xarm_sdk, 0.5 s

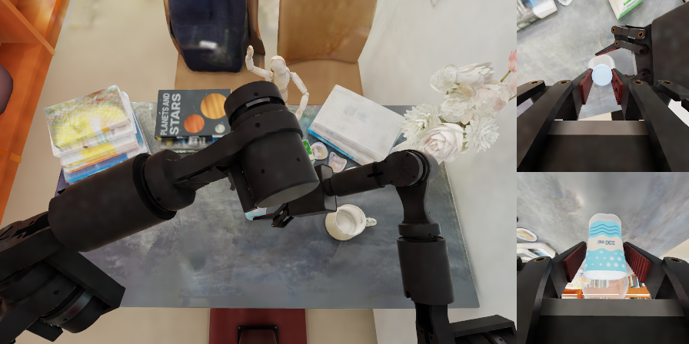R 450 -5 83, 0 64 -77, -100 1 0, 60. L 449 1 181, 0 0 -100, -32 -95 0, 31. Camera 303 1 764, 33 -1 -94, -1 -100 1
right.set_servo_cartesian([450.4, -5.4, 83.4, 179.8, 40.0, -90.5])
right.set_gripper_position(592)
left.set_servo_cartesian([449.4, 1.4, 180.7, 180.0, -0.1, -18.5])
left.set_gripper_position(303)

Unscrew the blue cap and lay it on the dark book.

right.set_servo_cartesian([449.6, -5.3, 82.9, 179.7, 40.0, -90.4])
right.set_gripper_position(192)
left.set_servo_cartesian([447.8, -0.3, 181.3, 179.8, -0.1, 35.4])
left.set_gripper_position(0)
